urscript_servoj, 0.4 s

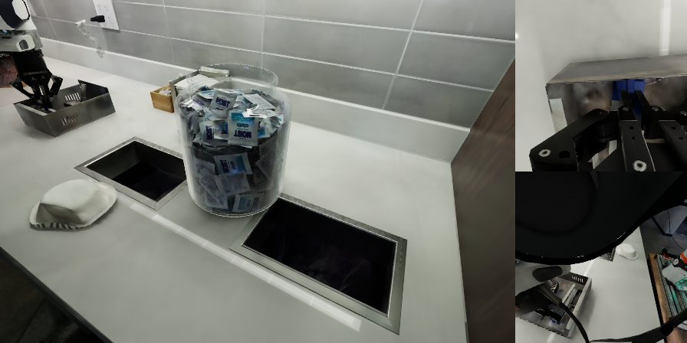R joints 14 36 33 -96 -19 121 143, 483 444 48, -10 -1 -100, 100 0 -10, 9. Camera 224 -541 395, 66 43 -61, 56 -83 3
servoj([0.2415, 0.6317, 0.5768, -1.6682, -0.3366, 2.1097, 2.4906])
rq_move(228)

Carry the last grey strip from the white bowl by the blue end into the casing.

servoj([0.2457, 0.6580, 0.5692, -1.6761, -0.3461, 2.1530, 2.4940])
rq_move(255)
